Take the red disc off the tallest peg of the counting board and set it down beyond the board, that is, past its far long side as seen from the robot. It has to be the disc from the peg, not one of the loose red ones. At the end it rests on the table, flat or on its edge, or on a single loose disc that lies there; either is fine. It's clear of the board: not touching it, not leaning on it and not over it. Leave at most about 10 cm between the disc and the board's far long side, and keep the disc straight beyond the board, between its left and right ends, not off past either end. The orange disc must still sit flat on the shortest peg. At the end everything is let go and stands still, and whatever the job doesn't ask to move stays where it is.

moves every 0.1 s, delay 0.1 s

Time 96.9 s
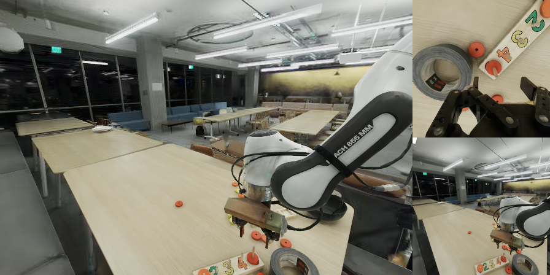C515 R536615357500600501414500551062e621478316

R501529499499501500491
R501526499
R501523499
R502517499
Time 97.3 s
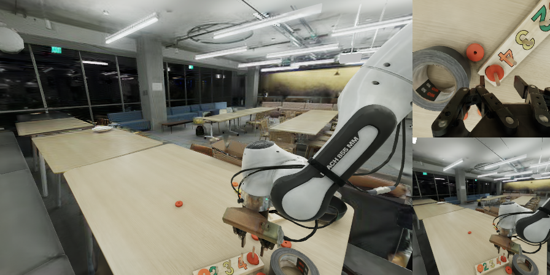C515 R536621357501600500414501552052e617479322

R502514499
R502511499
R502511499
R503511499
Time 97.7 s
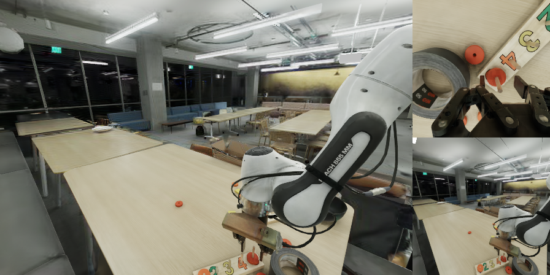C515 R535625357501600500415501552052e615480325

R503512500
R503511500
R504508501
R504505501
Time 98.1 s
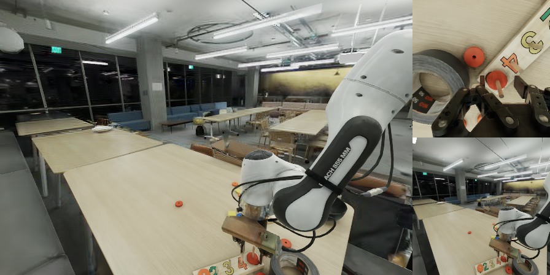C515 R535628357501600500414501552052e614481328

R503503501
R503502501
R503502501
R503502500
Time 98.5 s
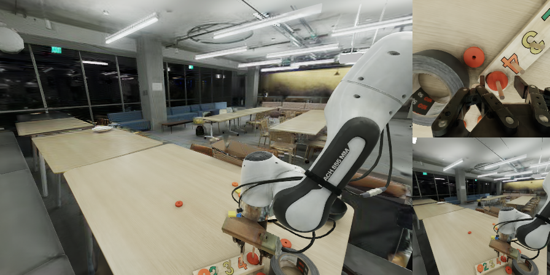C515 R535628357501600500415501552052e613481328

R503502499
R502501499
R501500498
hold
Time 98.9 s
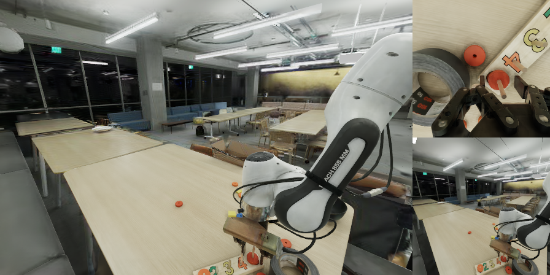C515 R536629357500600500415501552052e613481329

hold
hold
hold
hold
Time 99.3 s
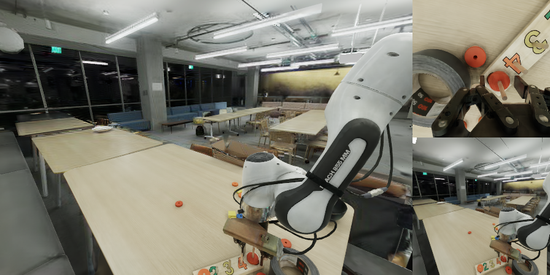C515 R536629357501600500414501552052e613481328

hold
R501499501500500500460
R501499500500500500460
R501499500500500500460
R500499500500500500460
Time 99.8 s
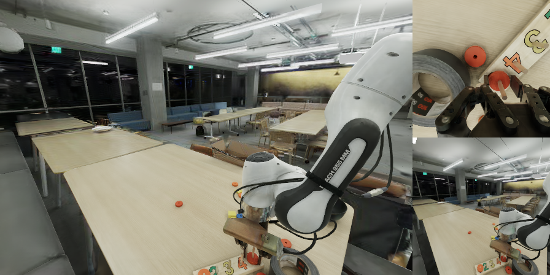C515 R536629357501600500415501552036e613481328

R500499500500500500464
R500499500500500500464
R500499500500500500464
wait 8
R501497499
R501495499
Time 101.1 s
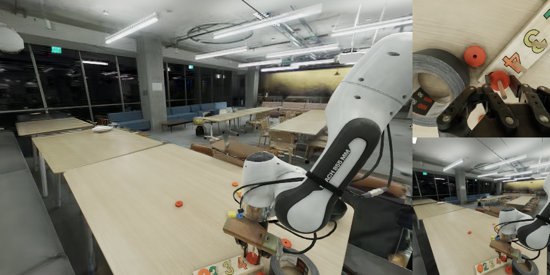C515 R536629357500600500415500552036e614481328

R501490499
R501486499
R502482498
R503479498
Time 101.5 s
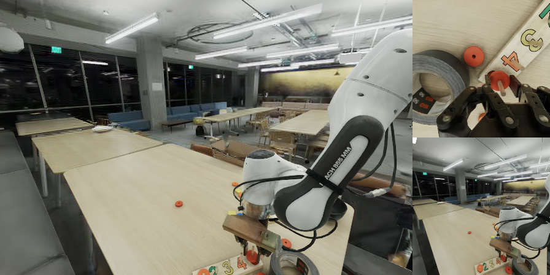C515 R536627357499600500416500554036e615481326

R503477498
R503477498
R503477498
R503477498
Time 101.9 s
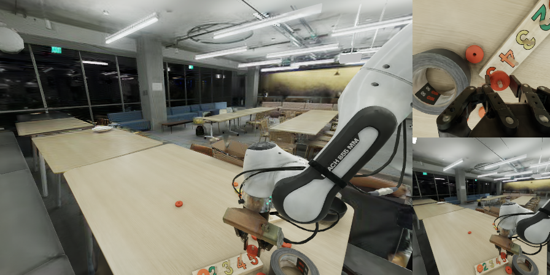C515 R536620357499600500416499554036e618479321

R503477498
R502476499
R500478501
R497480503
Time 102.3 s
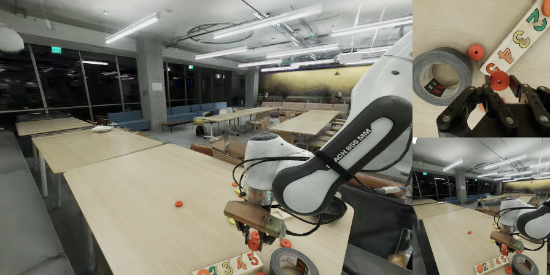C515 R536613356499600501416499554036e622478315

R484484506
R473487508
R460493511498498499490
R452499513498498498490
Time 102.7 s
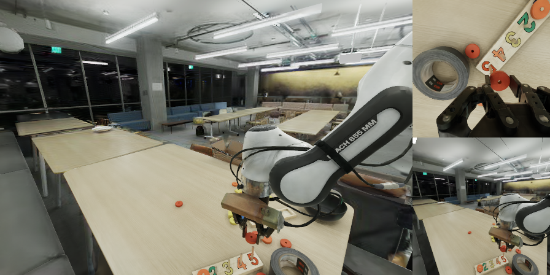C515 R532608358498600502415497552036e622478315

R450506513497499498490
R448514513497500498490
R447519513497500498490
R449522513497501497490
